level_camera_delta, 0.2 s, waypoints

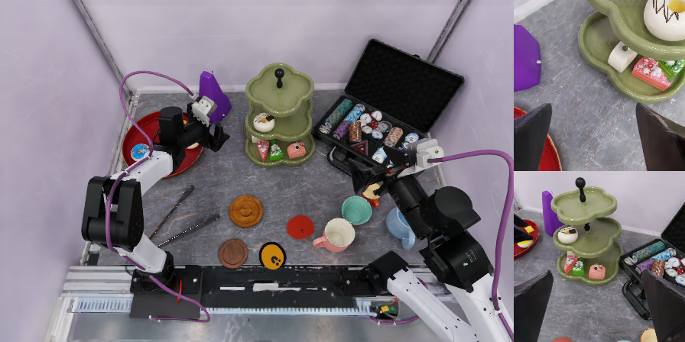R 225 576 359, -36 -4 93, 93 4 36, 87. L -153 792 604, 61 35 72, 76 2 -65, 80. Camera 954, -3 87 49, 100 3 0

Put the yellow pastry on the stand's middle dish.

R500500500500500500500 L470515503498515500501
